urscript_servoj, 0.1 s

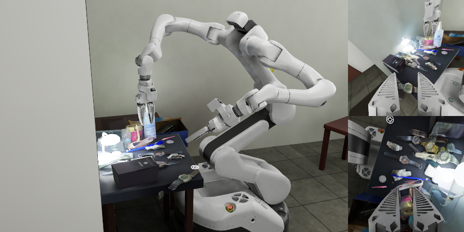R joints 58 -39 -125 -109 37 -46 52, 471 -146 151, -1 0 -100, 98 20 -1, 45. L joints 107 36 -43 -146 -17 31 -45, 369 260 202, 64 -46 -62, -71 -66 -23, 72. Camera 973 1691 877, -32 -88 -34, -94 34 0
servoj([1.0203, -0.6722, -2.1738, -1.9019, 0.6480, -0.7999, 0.9016]) # right
rq_move(159) # right
servoj([1.8685, 0.6270, -0.7462, -2.5553, -0.2960, 0.5325, -0.7797]) # left
rq_move(101) # left

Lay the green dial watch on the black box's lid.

servoj([1.0287, -0.6916, -2.1586, -1.9938, 0.6890, -0.8753, 0.8553]) # right
rq_move(155) # right
servoj([1.8319, 0.7771, -0.7514, -2.4780, -0.2574, 0.4903, -0.8624]) # left
